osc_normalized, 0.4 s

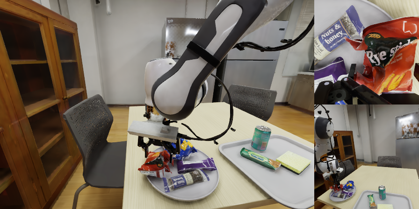R 578 225 49, 0 0 -100, 58 81 0, 88. Camera 196 364 394, 90 -31 -32, -33 -95 0

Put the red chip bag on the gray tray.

[0.002, 0.002, 0.000, 0.000, 0.000, 0.000, -1.00]
